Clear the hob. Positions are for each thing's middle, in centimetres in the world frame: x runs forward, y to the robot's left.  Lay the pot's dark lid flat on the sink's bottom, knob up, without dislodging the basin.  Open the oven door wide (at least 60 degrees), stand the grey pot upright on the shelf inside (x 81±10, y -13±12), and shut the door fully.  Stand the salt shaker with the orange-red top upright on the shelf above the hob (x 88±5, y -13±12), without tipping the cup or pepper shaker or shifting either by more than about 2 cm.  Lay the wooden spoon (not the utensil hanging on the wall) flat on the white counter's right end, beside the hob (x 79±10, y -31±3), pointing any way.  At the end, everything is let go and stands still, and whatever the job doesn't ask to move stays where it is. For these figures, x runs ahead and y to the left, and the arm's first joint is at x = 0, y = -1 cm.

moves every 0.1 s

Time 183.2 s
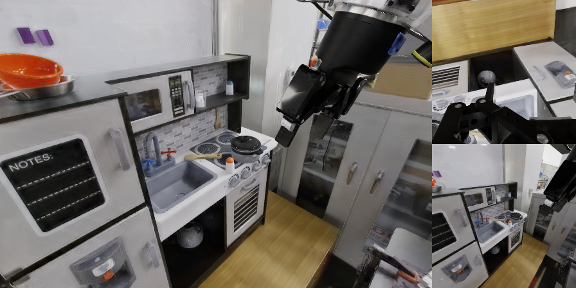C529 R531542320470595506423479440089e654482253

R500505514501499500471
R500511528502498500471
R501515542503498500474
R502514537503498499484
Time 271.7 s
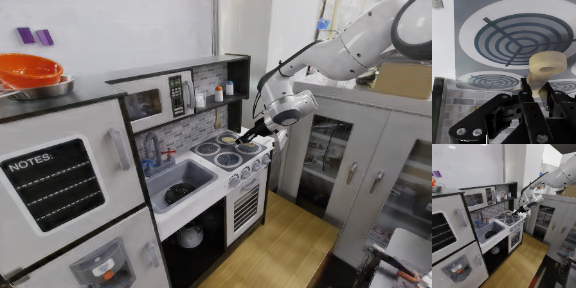C529 R523612456432564537452500412018e601505349

R529482517502508501490
R529482518502509502490
R531482520502510502490
R535482524502512502490
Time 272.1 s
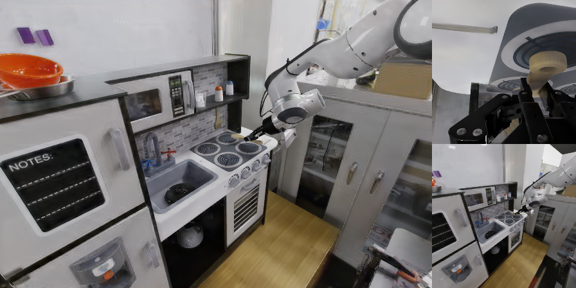C529 R533612462437564544443500418018e603505349

R527482520502509502490
R527484523502509502490
R527486526503509502490
R527487529503510502490
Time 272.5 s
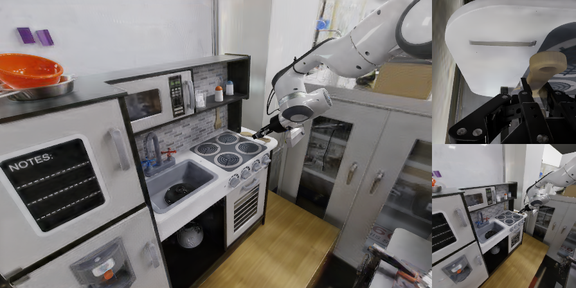C529 R543612467442565550434500425018e605505350

R522489526503508502490
R514496525503506502490
R506502523503504502490
R502506522503502502490
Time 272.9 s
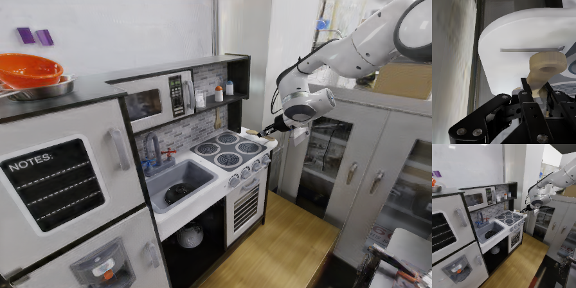C529 R548613471446565554430500429018e605507351

R500506521503501502490
R500503520503501502490
R500500519503501502490
R499497518503501502490
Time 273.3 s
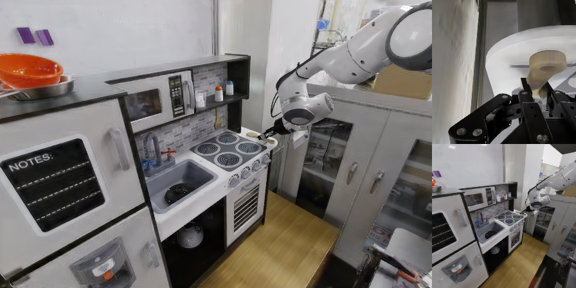C529 R549617473446565554429500429018e605510353

R499497518503501502490
R500499517503501502490
R500500515503501502490
R500500513
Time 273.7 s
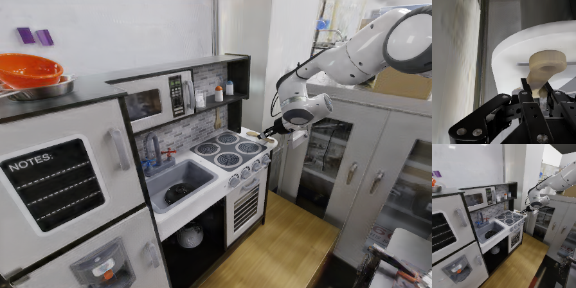C529 R549617475446564555428500430018e605512354

R500500511
R500500510
R500500509
R499500508
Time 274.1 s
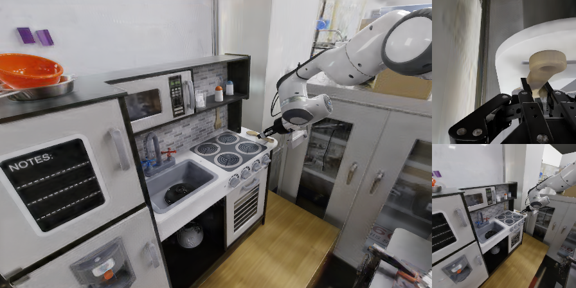C529 R550617477446563556428500430018e605513355

R499500506
R499500504
R499500503
hold
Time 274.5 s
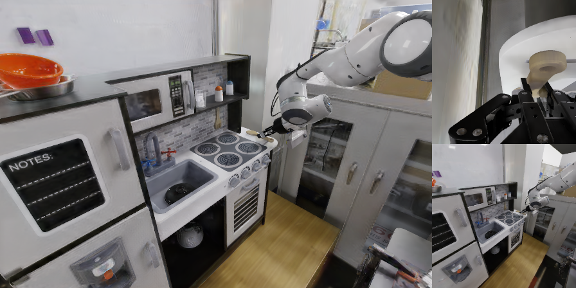C529 R550617478446562557428501430018e605513355

hold
hold
hold
R499500499500499500524
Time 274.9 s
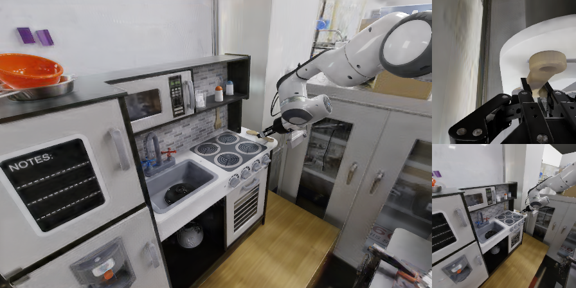C529 R549617478446562557428501431018e605514355

R499500499500499500524
R499500499500499500524
R499500499499499501515
R498500498499499501506
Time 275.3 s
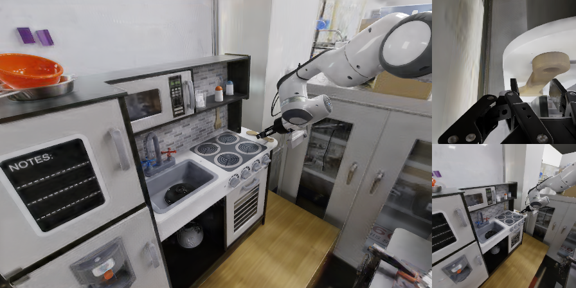C529 R550617479446562557428501431042e605514355

R497499498
R497499498
R498499498
R498499498
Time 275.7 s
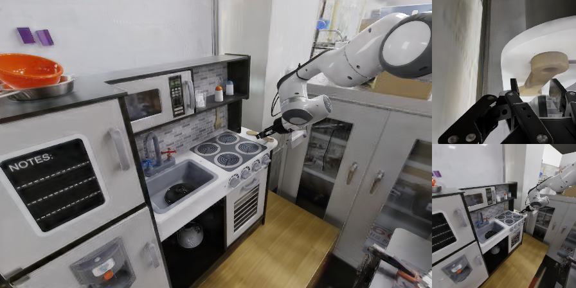C529 R550617478445562557428501430042e605514355

R499499498
R500499498
hold
R507489491499500500540
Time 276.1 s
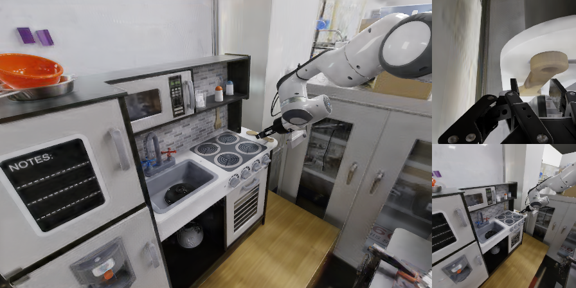C529 R549617478445562556429500430042e605514355

R514479483500500500540
R522466474500500500540
R528452468500500500535
R531442463501500501525
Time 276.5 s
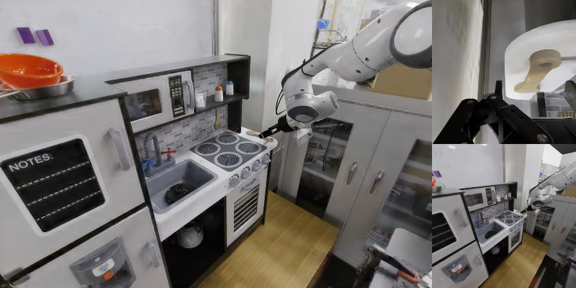C529 R554614475446563556428500430073e607509353

R532438458501500501516
R532439455501500501506
R531442453
R521456462
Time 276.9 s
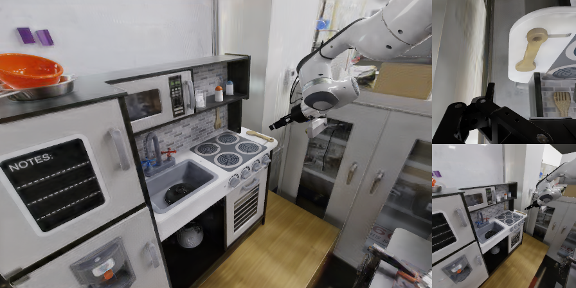C529 R564598467446563556428501430089e612494343

R512470471
R504482480
R500489487
R500490491
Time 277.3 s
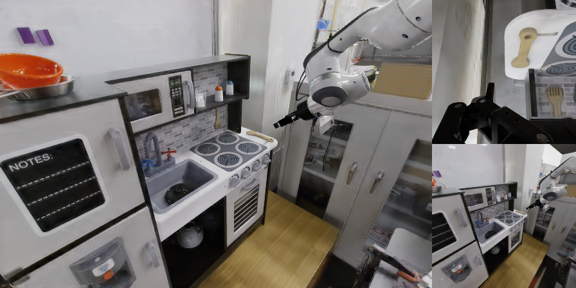C529 R566595462446563556429500430089e614489338

R500489494
R500488496
R500489497
R500493498
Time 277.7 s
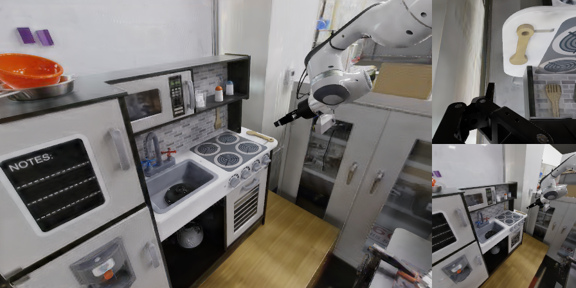C529 R566593461445562556429500430089e614488336

R500498499
hold
R500502501
R500502502
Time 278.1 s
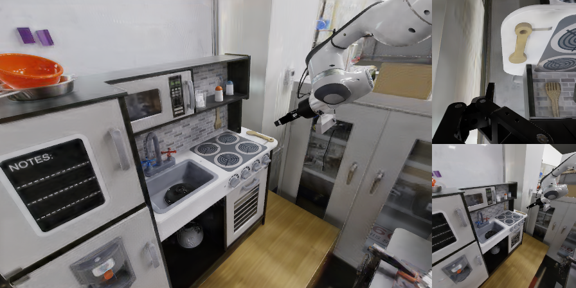C529 R566592460445562556428500431089e614487335

R500502502
R500502502
R499502502
R499502502
R500502502
R500502502
R500502502
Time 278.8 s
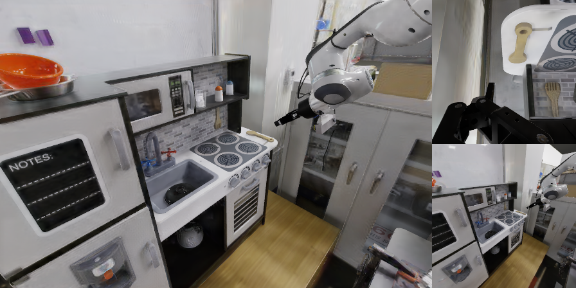C529 R566592460445562556428500430089e614487335

R500501502
R500501503
R500501503
R500500503
R500500503
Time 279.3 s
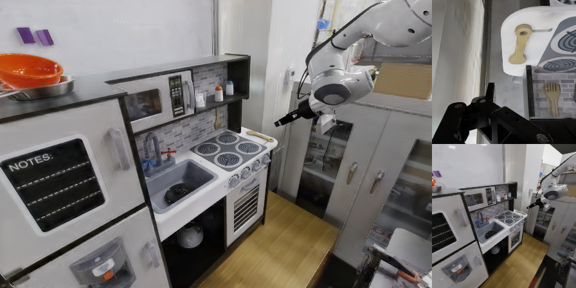C529 R566593460445562556428500430089e614487335

R500499503
R500499502
hold
hold
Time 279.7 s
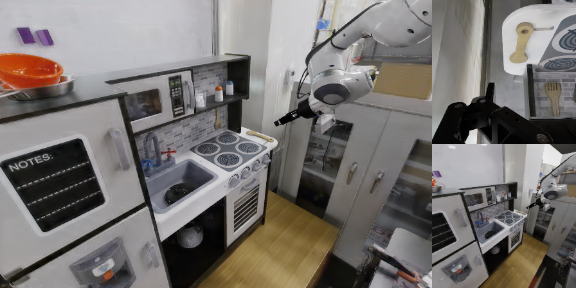C529 R566592461445562556428500430089e614488336

hold
hold
hold
hold
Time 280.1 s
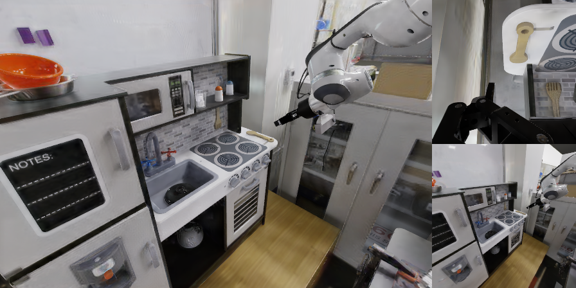C529 R566592461445562556428500430089e614488336

hold
hold
hold
hold
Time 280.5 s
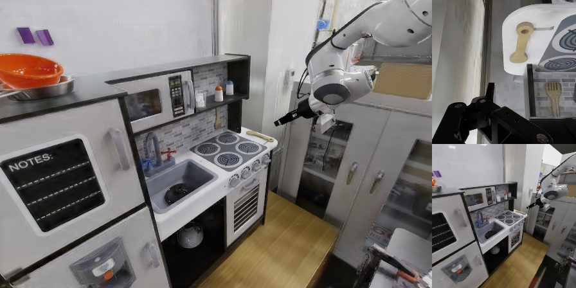C529 R566592461445562556428500430089e614488336

hold
hold
hold
hold
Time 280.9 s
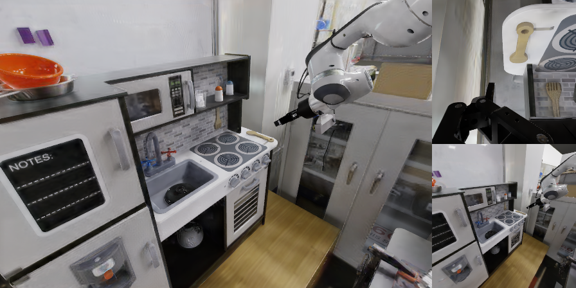C529 R566592461445562556428500430089e614488336

done
